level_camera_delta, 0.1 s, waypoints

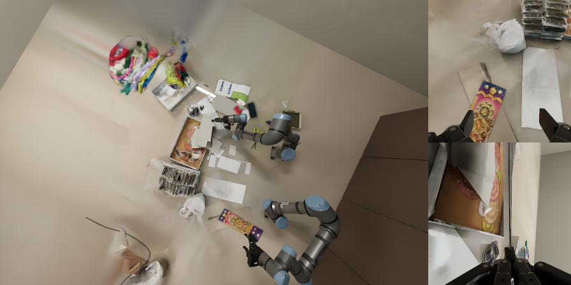R -13 1292 268, -92 39 -1, -39 -92 0, 3. L 221 1011 -676, -48 88 7, 13 -1 99, 88. Camera 1434, 0 100 4, 100 0 0

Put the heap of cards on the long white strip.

R502499498501500500497
